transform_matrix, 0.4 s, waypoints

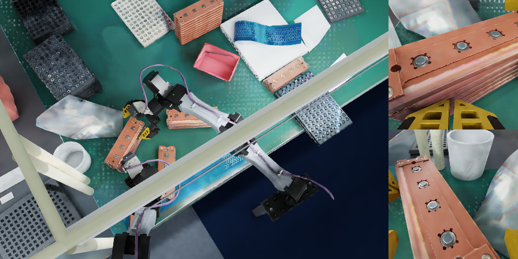R 512 46 95, -8 94 -34, 100 9 0, 92. L 411 126 70, 90 8 -43, 8 -100 -1, 0. Camera 58 72 1349, 25 -16 -96, -53 -85 0
right matrix: -0.031 0.996 -0.082 0.512 0.340 0.087 0.936 0.046 0.940 0.001 -0.341 0.095; gripper: 0.092
left matrix: 0.427 0.080 0.901 0.411 0.022 -0.997 0.079 0.126 0.904 -0.014 -0.428 0.070; gripper: 0.000

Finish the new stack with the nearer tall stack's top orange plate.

right matrix: -0.013 0.997 -0.079 0.512 0.350 0.078 0.933 0.045 0.937 -0.016 -0.350 0.089; gripper: 0.093
left matrix: 0.427 0.080 0.901 0.411 0.022 -0.997 0.079 0.125 0.904 -0.014 -0.428 0.070
